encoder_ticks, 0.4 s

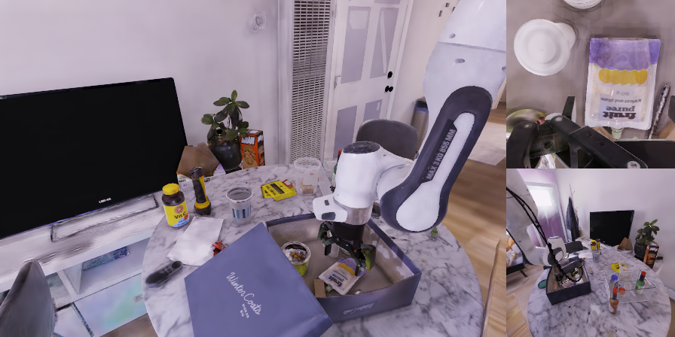R joints -3 23 11 -144 -21 168 -58, 438 99 55, 1 1 -100, -100 8 -1, 88. Camera 249 586 600, 65 -61 -45, -70 -71 -5
2015,2307,2178,406,1812,3964,1389,88

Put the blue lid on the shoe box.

2012,2066,2289,341,1856,3809,1408,70
